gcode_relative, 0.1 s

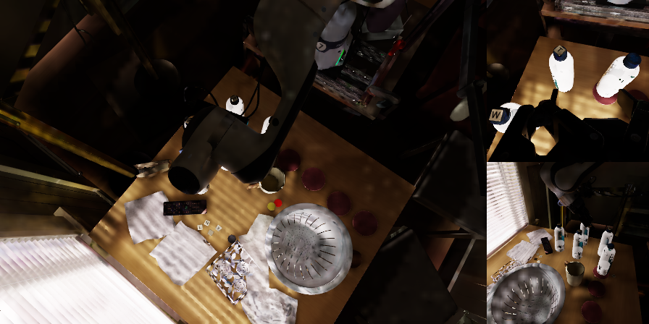R 484 -76 261, -65 -14 -75, -20 98 -1, 84. Camera 707 116 1009, -19 -14 -97, -56 83 -1

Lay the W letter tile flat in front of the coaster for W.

G91 G1 X7.8 Y-26.6 Z2.4 A0.4 B-1.8 C-1.3 S51.5
